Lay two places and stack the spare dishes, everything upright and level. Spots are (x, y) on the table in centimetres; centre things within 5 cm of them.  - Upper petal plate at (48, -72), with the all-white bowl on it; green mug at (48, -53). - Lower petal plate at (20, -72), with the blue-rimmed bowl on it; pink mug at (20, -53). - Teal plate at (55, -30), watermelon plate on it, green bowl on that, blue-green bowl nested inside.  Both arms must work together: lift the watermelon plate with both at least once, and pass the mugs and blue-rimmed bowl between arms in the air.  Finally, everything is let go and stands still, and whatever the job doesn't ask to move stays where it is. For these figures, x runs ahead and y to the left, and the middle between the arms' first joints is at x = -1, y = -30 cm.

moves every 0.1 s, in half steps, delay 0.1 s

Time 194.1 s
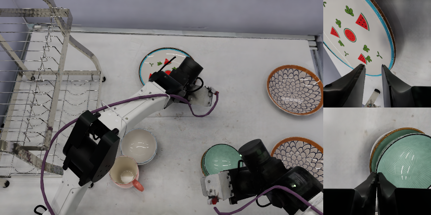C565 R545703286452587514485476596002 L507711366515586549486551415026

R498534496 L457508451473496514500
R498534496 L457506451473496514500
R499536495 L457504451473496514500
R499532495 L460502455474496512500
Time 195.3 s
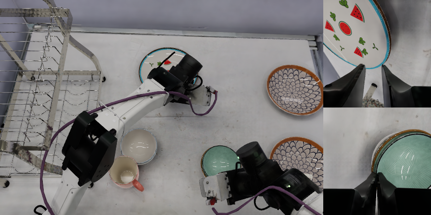C565 R544707286452587514485476596002 L504709363512589545487546412026

R500508496 L482512475488500509500
R501508494 L488510481491502506500
R502508492 L492510486494502506500
R502508492 L495508492
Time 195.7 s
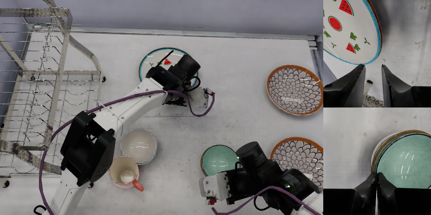C565 R544707287452586514485475596002 L502710361509591540486541410026

R502506492 L498504496
R502506492 L499504497
R504506493 L500504500
R504506493 L500504500
R504506493 L500506500
R504504493 L500504500
R504504493 L500506500
R504504493 L500504500
R502504492
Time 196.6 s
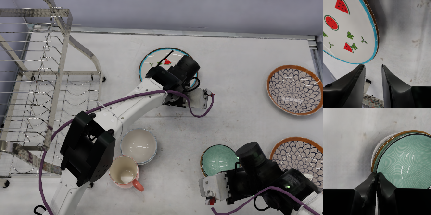C565 R544707287452586515485475596002 L501710360508592539486540410026

R504504493
R504504493
R504504493
R504504493 L500498496501494498500
R504504493 L502498489501490498500
R502504492 L499496474499476497500
R502504492 L498490461501464494500
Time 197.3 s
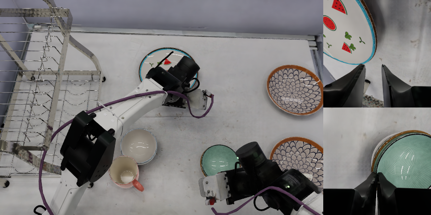C565 R544707287452586515485475596002 L501711359508592539486540409026

R502506497500500500524 L495486446501452494500
R502506501503500499524 L494484433501444494500
R502506501503500499521 L492484432504438493514
R504506498 L486490431505434491514
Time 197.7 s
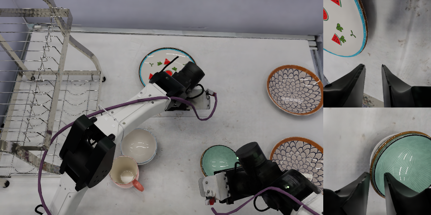C565 R544708287451586515485475596024 L502709353504591541504541409028

R501486503 L478494433505434491511
R498472503 L477494437508434491500
R499448502 L479492443513434487500
R500424500 L480492444517436484500
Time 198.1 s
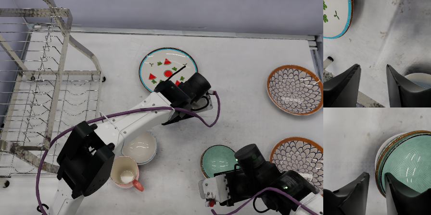C565 R544710285452587513484477596025 L501708344497590543530542414040

R499408513501506505500 L480494444520438482500
R501408522497510510500 L487492448526440476500
R508438533485518514514 L493492454529442471500
R508462540476522521514 L495492457533444469500
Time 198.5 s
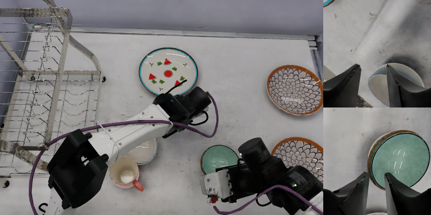C565 R544699288450585515487475596027 L497708334491587548553545428040

R504478544469524524511 L497492466535446465500
R496476545470524531500 L499492471536448463500
R490468552472524535500 L501494479534450462500
R489460557477526538500 L503494488534450460500
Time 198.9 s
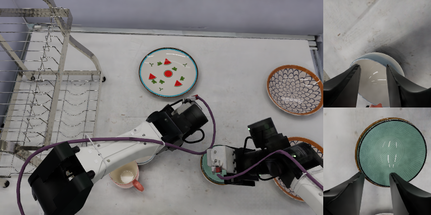C565 R547701294446584508504493600039 L495707326492582557572544447040

R488466563474526538500 L504494493535452458500
R488472565473528537500 L502494497533452457500
R489480568474528538500 L502494497532456459500
R488482565478526536500 L504492500531458460500
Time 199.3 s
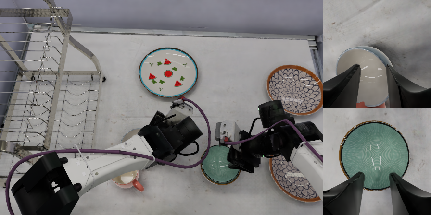C565 R547701303436577504519510598039 L494707322494576565588535467040

R488482558486522531500 L505492503527464467500
R487478553491518527500 L504494505524468472500
R489476549494516525500 L504494505521474477500
R492476544497514521500 L501498505519476481500
